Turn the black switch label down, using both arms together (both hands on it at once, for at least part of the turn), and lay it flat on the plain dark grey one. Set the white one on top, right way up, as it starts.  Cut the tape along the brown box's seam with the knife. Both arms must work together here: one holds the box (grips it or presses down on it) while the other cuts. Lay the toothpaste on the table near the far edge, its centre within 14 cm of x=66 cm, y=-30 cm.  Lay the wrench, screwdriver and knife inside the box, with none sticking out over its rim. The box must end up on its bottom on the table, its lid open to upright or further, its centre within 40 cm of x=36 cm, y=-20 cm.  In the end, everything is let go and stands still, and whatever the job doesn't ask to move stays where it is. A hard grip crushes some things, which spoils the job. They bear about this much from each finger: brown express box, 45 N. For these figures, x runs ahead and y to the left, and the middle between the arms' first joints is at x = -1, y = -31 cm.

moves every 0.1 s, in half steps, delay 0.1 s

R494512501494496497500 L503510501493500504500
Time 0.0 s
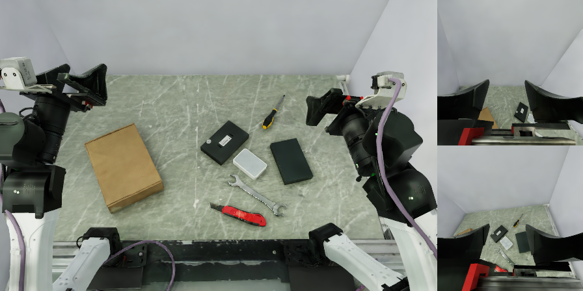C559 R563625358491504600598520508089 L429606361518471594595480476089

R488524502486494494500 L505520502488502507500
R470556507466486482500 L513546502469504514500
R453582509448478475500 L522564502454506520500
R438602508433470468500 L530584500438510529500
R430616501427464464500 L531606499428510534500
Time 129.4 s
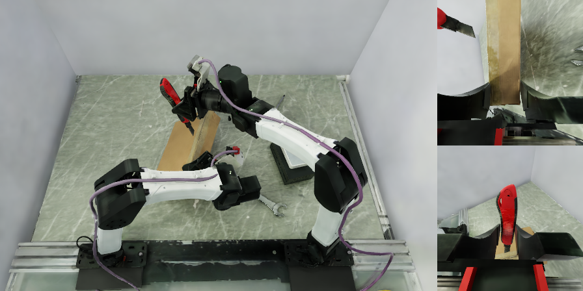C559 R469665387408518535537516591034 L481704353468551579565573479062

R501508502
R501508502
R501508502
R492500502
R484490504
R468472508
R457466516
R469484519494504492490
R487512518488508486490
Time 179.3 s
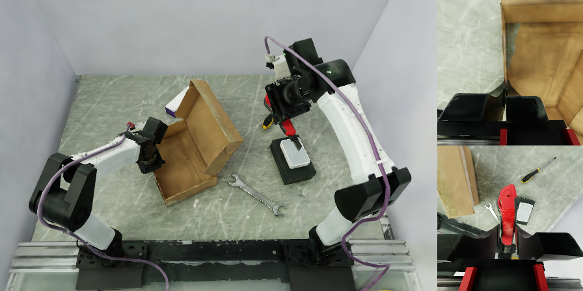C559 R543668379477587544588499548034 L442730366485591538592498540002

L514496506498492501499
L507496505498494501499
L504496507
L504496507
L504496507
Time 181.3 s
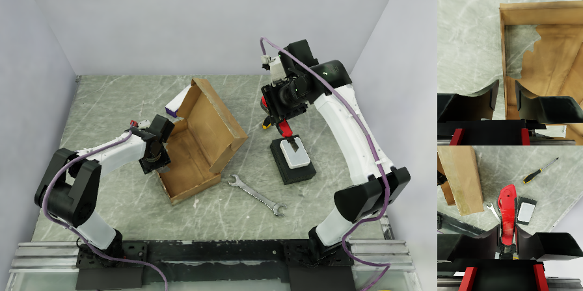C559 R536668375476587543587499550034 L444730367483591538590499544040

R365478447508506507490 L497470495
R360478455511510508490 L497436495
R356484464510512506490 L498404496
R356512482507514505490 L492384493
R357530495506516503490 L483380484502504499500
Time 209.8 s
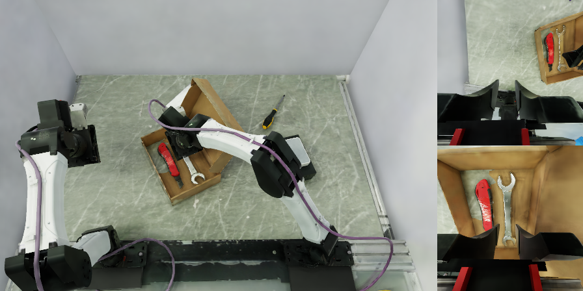C559 R472719382476586545587499549047 L407687351494587548599499515040

R542294523520518525500
R556282533527526533500
R562270544532532539500
R568270550534536543500
R573274552535538545500
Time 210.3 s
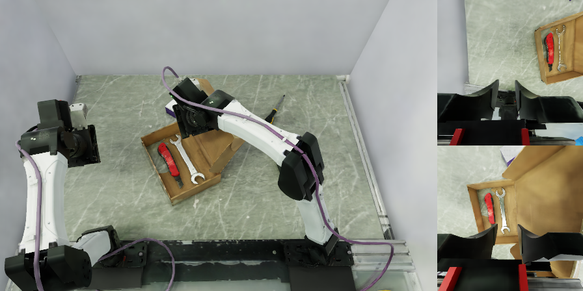C559 R483688388471576558592506538048 L407687351494587548599499515040

R587306558532540539500
R600338560530542534500
R619382570523544526500
R633414579519546519500
R642444583515546515500
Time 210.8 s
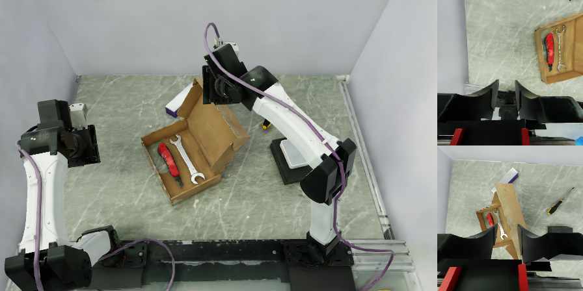C559 R504665400478564574597516516048 L407687351494587548599499515040

R645468584513544511500
R638498580507544510500
R632514581506542508500
R610544575501540506500
R595576572495540503500
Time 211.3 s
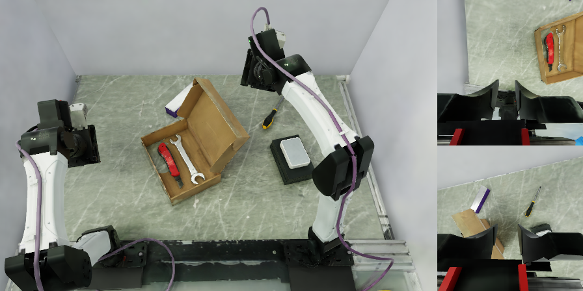C559 R535670414499566575598515487048 L407687351494587548599499515040

R568620563485536501500
R551654557475534500500
R543670547470534498500
R541666544471534497500
R540640537477532499500
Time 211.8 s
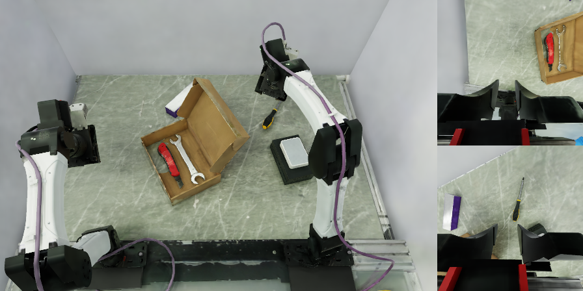C559 R549705423517581556593505464048 L407687351494587548599499515040

R537614535483528498500
R526568532491524500500
R517534532500520500500
R506500528505514502500
R502482524509510500500
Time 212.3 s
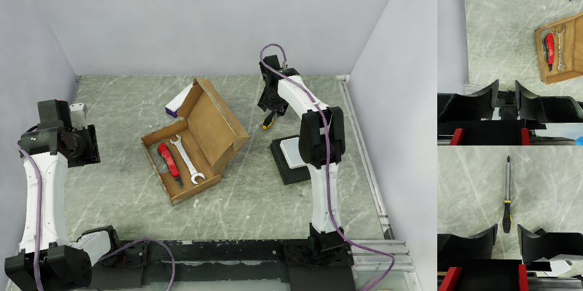C559 R554722425523587544589498455048 L407687351494587548599499515040

R500476521509508500500
R500478518509506500500
R501480515509506500500
R501482515509506500500
R500482516507506501500
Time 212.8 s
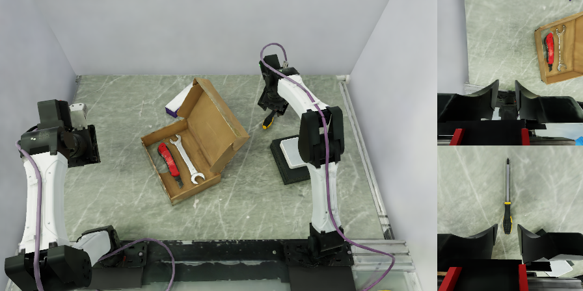C559 R554721425524586544589499454048 L407687351494587548599499515040

R499484514507504501500
R498490510
hold
R501506497
R498506496
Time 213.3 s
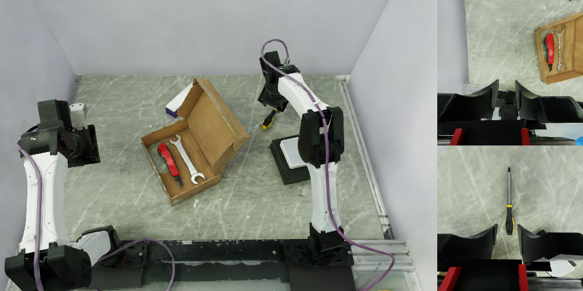C559 R554719427525585547588501452048 L407687351494587548599499515040

R498506496
R500506496
R500506496
R500506496
R499506498
R499504498
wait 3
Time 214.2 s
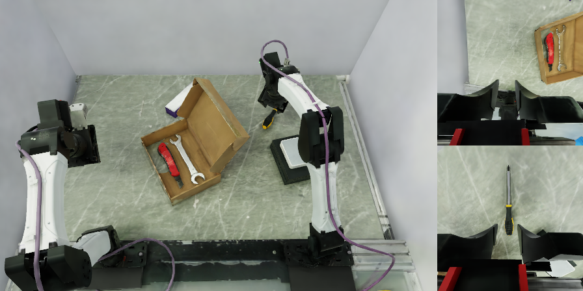C559 R554720427525585546588500452048 L407687351494587548599499515040

hold
hold
R499510498
R500524496
R499540494
R498542496
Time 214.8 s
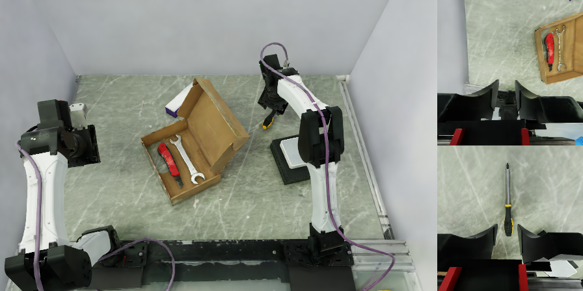C559 R555724425525586545588499452048 L407687351494587548599499515040

R497530504
R496522509505498502500
R495518512505498502500
R494518510
R497520506
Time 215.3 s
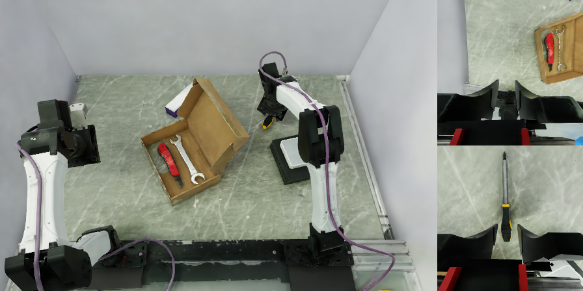C559 R555730426525585546588500452048 L407687351494587548599499515040

R496524502
R496526502
R496526502
R498526501
R497524499
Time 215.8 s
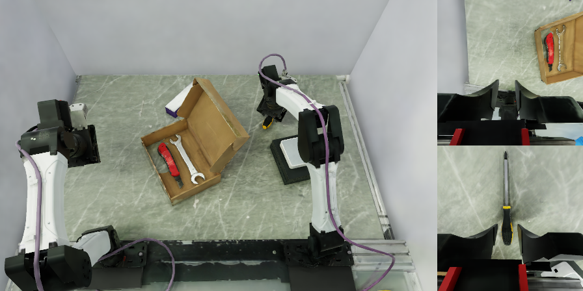C559 R555732426525585547588501452048 L407687351494587548599499515040

R499520498
R497514499
R499512498
R497512499
R499512498
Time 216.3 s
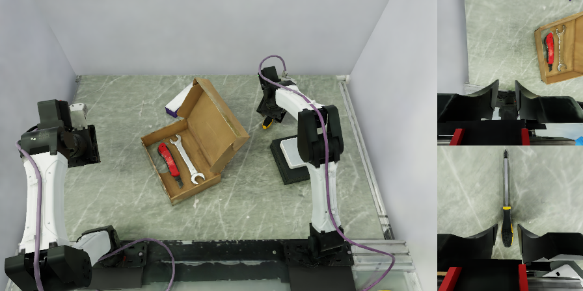C559 R555733426525585547588501452048 L407687351494587548599499515040

R499512498
R499506498
hold
hold
hold
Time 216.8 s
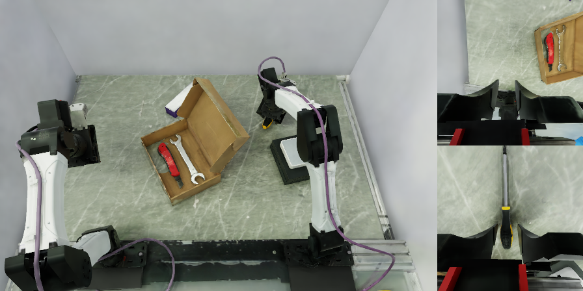C559 R555734426525585546588500452048 L407687351494587548599499515040

R498498501500500500460
R498498501500500500460
R498498501501500502463
R500498500500500500473
R500498500500500500473
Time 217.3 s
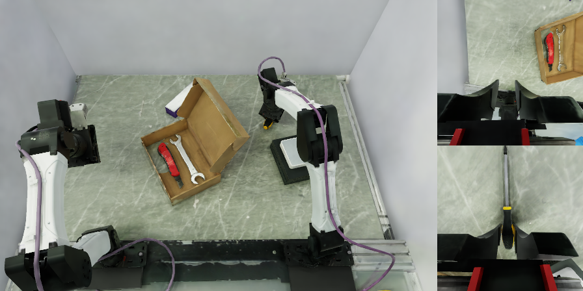C559 R555734426525585546588500452028 L407687351494587548599499515040

R498498501500500500473
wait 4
R500486500
R500472500
R500438500
R500404500
R496372502505500502490
R495354498508498502490
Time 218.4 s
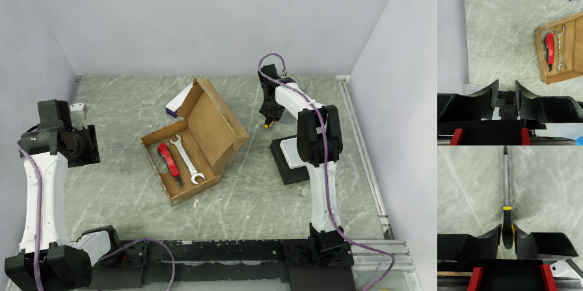C559 R554728426525586545588499452028 L407687351494587548599499515040

R484338483515492503490
R472318474523488506490
R456298465533480507490
R442290463540476511490
R436298457540474511490
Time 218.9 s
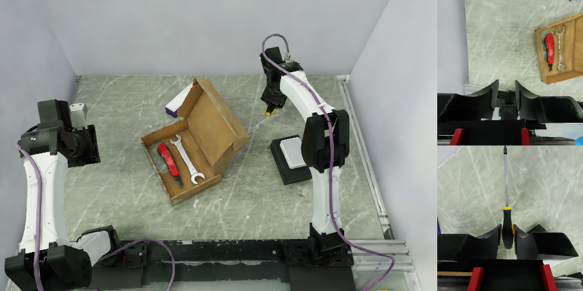C559 R550702423521581555591506458028 L407687351494587548599499515040

R439318453537474510490
R441338450532474508490
R439344449532472508490
R425346440532470508490
R413338435533468512490
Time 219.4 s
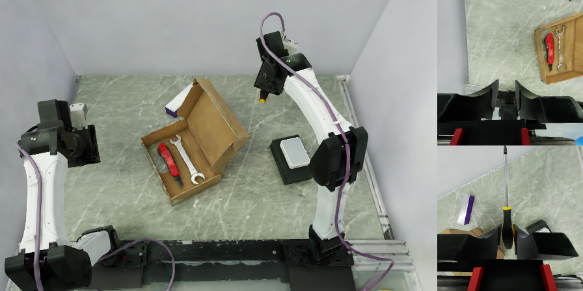C559 R538677415508571570596514475028 L407687351494587548599499515040

R395350422532464513490
R388366413527464513490
R381398405519464510490
R379420401512464510490
R379438401509464509490
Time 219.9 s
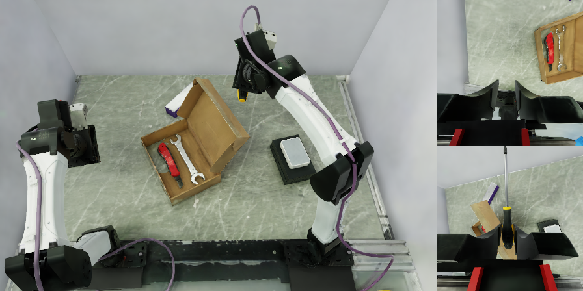C559 R514660401487564576598520500028 L407687351494587548599499515040

R382448402506466508490
R387472408503468505490
R390496414501468502490
R401544428494470492490
R409584440488472486490
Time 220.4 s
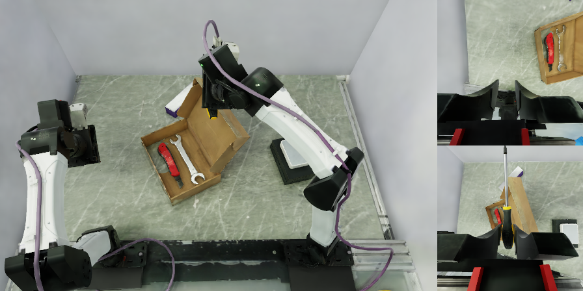C559 R490660381469565569595518525028 L407687351494587548599499515040

R427618453484474479490
R438640461481472474490
R441644466482472475490
R437638470484472479490
R439622471486472482490
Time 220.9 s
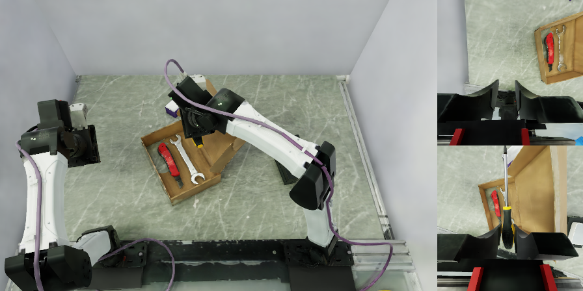C559 R480688374475580554592504538028 L407687351494587548599499515040

R442608472488474486490
R454580477491478491490
R463558481494484494490
R476528488497490499490
R481510494502492504490
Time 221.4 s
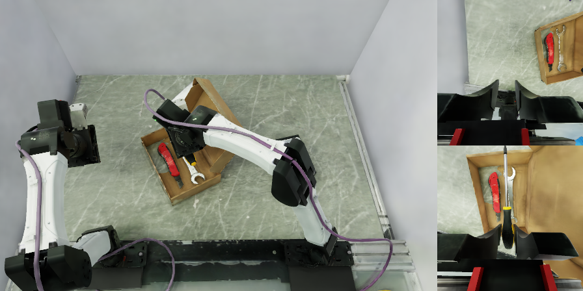C559 R474703371478586546589498547028 L407687351494587548599499515040

R485496497503494505490
R485494497504496507490
R486494496501496506490
R488494495501496506490
R490492494
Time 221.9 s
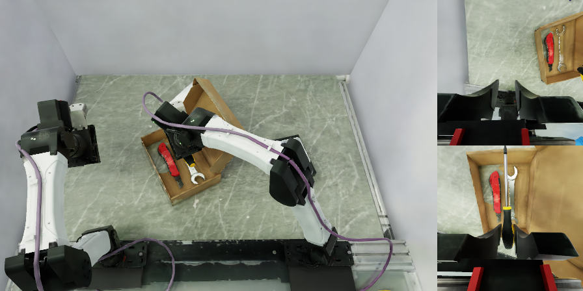C559 R473704371476586546588499548028 L407687351494587548599499515040

R493492495
R495490496
R497488499
R501488502
R503488501
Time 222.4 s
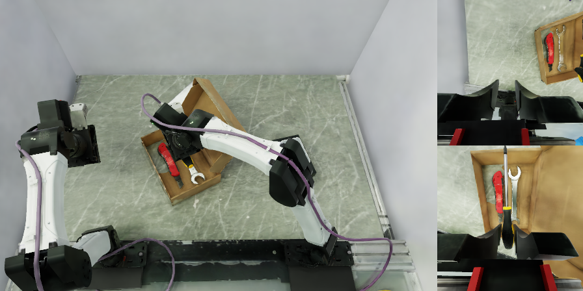C559 R471704370475586545587500549028 L407687351494587548599499515040

R503490501
R503490501
R503490501
R503492501
R503496501
hold
